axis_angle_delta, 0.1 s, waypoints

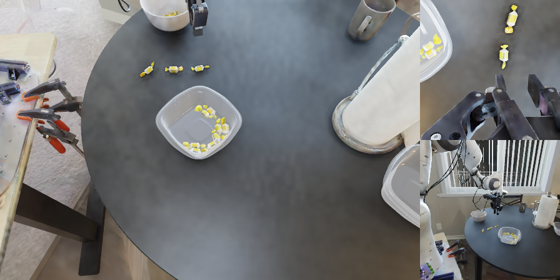R 567 151 149, 1 -1 -100, -17 98 -1, 32. Camera 560 -374 587, 4 46 -89, 100 -7 1

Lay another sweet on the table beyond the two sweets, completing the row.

position: 0.2 0.1 0.1; rotation: 0.45 0.57 0.69 0.7; gripper: 3.2
